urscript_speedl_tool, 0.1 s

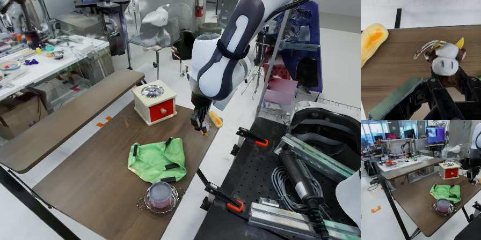R 73 567 636, -1 100 1, -47 1 -88, 29. Camera 630, 0 65 76, 100 0 0

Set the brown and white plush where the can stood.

speedl(in_tool([-0.185, 0.221, -0.009, 0.00, 0.00, 0.00]), a=5)
rq_move(255)
